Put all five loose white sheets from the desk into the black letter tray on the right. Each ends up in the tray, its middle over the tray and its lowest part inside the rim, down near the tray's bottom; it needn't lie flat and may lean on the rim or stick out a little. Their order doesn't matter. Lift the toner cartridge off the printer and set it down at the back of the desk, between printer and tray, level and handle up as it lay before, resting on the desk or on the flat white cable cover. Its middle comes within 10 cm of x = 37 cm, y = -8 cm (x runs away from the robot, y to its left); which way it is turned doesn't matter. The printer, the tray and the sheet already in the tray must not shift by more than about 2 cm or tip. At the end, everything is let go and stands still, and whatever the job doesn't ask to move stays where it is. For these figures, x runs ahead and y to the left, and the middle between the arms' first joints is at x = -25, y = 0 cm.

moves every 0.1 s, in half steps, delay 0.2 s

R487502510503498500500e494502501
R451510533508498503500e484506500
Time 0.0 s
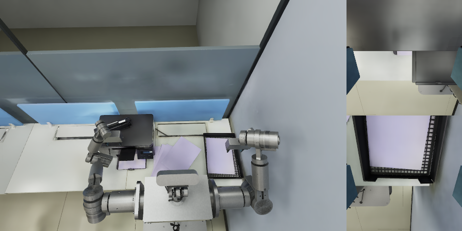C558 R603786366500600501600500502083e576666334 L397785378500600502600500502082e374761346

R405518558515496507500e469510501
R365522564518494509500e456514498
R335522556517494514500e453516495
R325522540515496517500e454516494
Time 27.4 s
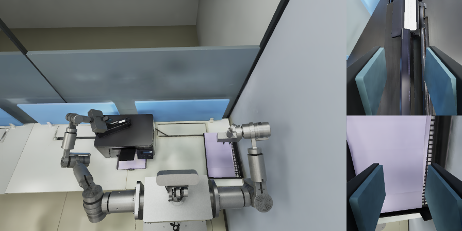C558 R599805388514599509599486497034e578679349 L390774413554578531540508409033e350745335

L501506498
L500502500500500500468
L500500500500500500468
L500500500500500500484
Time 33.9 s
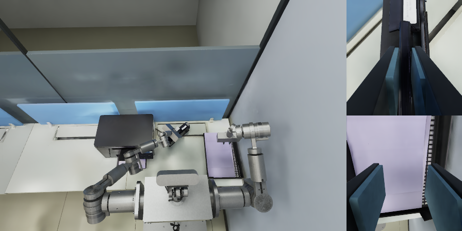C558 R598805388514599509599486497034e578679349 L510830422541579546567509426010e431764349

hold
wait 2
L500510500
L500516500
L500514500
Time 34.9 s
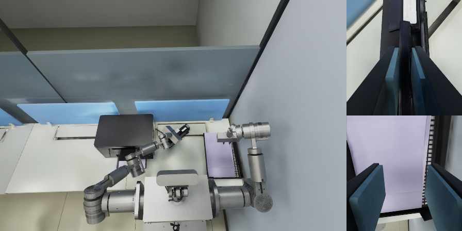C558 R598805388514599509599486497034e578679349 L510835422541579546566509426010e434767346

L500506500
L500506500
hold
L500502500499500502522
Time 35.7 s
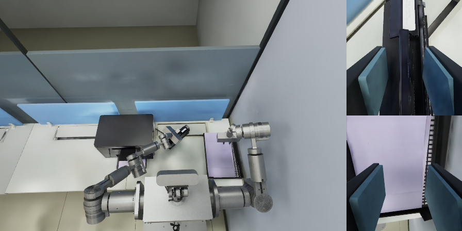C558 R598805388514599509599486497034e578679349 L510836422541579546566509426030e436767345

hold
L500492500
L500486500
L500478500
L500474500e499512492
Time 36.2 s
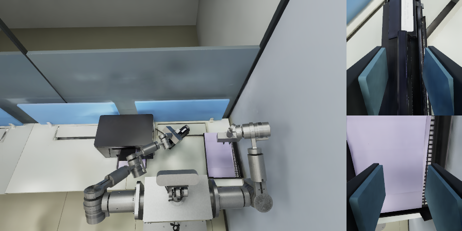C558 R598805388514599509599486497034e578679349 L511835422541579546566509426030e435767345

L500484500e506512489
hold
hold
hold
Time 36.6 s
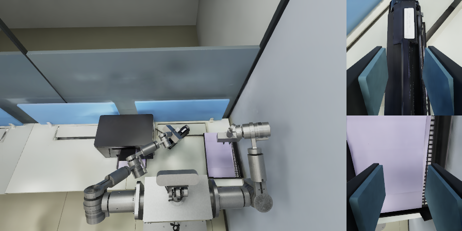C558 R598805388514599509599486497034e578679349 L510831422541579546566509426030e435768344

hold
L502492501e498498503
L500466503e491494508
L499436502501498498500e479492514
L498414496501498496500e469488519
L496402486e465484521
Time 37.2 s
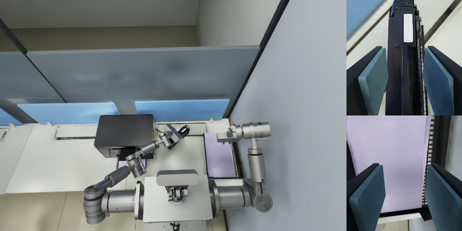C558 R598805388514599509599486497034e578679349 L511826422541579546567508426030e434767346

L489404476e464482523
L485410468e465482521
L482426465502502501500e468482518
L484446469500502503500e476484514
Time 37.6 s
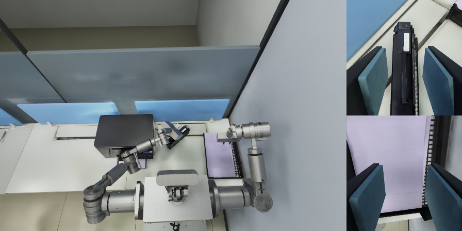C558 R598805388514599509599486497034e578679349 L509806417542578546567507426030e427764350

L488468480e487490507
L495488493e493498502
hold
hold
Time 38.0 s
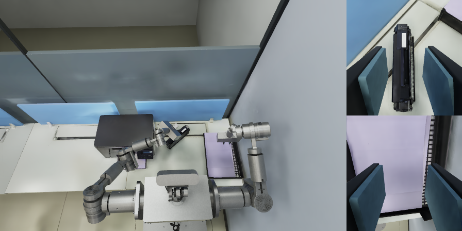C558 R598805388514599509599486497034e578679349 L506796412542579546567508426030e422762352

hold
hold
hold
hold
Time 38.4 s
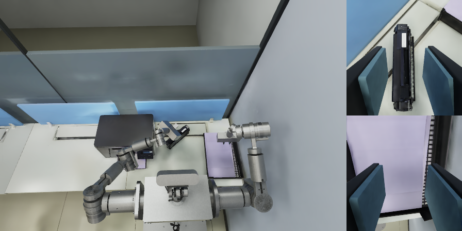C558 R598805388514599509599486497034e578679349 L506796412542579546567508426030e422762352

hold
hold
hold
hold
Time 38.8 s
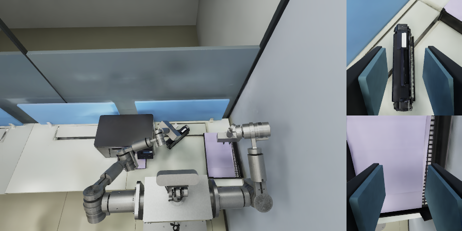C558 R598805388514599509599486497034e578679349 L506796412542579546567508426030e422762352

hold
hold
hold
hold
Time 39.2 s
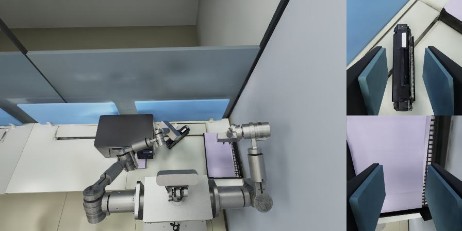C558 R598805388514599509599486497034e578679349 L506796412542579546567508426030e422762352

done
